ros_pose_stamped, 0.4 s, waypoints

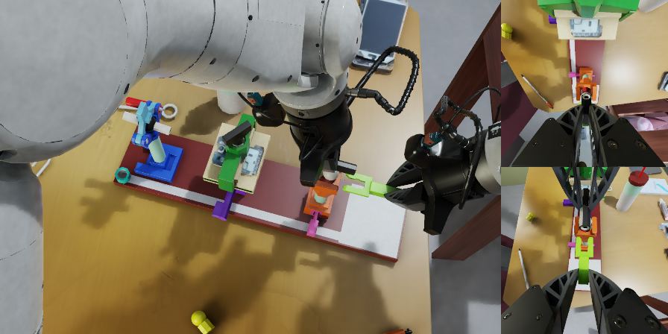R 380 -130 145, 8 50 -86, 99 -17 0, 15. L 397 -35 183, -5 -26 -97, 99 -17 -1, 14. Camera 92 42 834, 40 4 -91, 11 -99 0
right_pose: {position: {x: 0.3798, y: -0.1301, z: 0.1446}, orientation: {x: -0.738, y: -0.623, z: -0.198, w: 0.169}}
right_gripper: {position: 0.0152}
left_pose: {position: {x: 0.3967, y: -0.0346, z: 0.1833}, orientation: {x: 0.757, y: 0.640, z: -0.104, w: 0.081}}
left_gripper: {position: 0.0139}

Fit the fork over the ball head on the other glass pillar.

right_pose: {position: {x: 0.3795, y: -0.1299, z: 0.1446}, orientation: {x: -0.738, y: -0.622, z: -0.198, w: 0.169}}
right_gripper: {position: 0.0000}
left_pose: {position: {x: 0.3971, y: -0.0324, z: 0.1773}, orientation: {x: 0.755, y: 0.639, z: -0.114, w: 0.091}}
left_gripper: {position: 0.0000}
